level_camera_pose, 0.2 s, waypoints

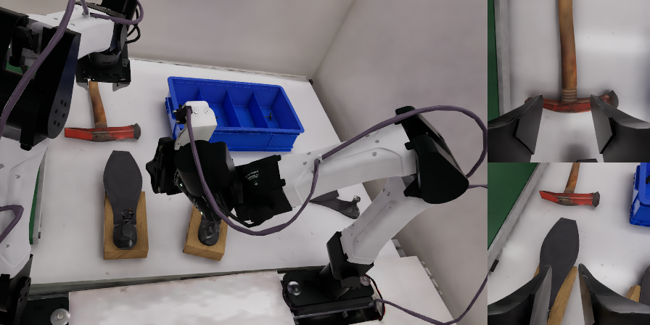R 10 542 493, -53 31 79, 84 8 53, 30. L -147 585 726, -18 78 59, 95 -2 32, 52. Camera 715, 22 69 69, 95 -30 0
R503635373447531579584508553030 L463646432482578559595498532052

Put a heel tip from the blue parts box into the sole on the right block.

R506635381444539573580505559030 L464658430478580556594501535052
